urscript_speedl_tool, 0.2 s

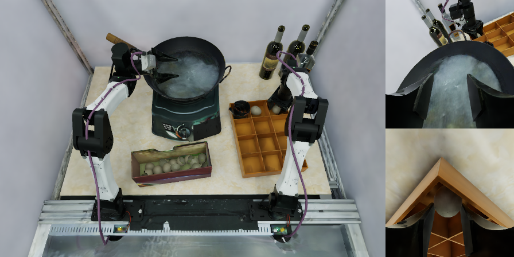R 354 931 599, 14 98 13, 74 -1 -68, 40. L -94 675 637, 100 -2 5, 5 47 -88, 57. Camera 959, -3 88 48, 100 4 0

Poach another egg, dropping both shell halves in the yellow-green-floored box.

speedl(in_tool([0.017, -0.003, -0.070, 0.03, 0.03, 0.01]), a=5) # right
rq_move(164) # right
speedl(in_tool([0.000, 0.000, 0.000, 0.00, 0.00, 0.00]), a=5) # left
rq_move(87) # left
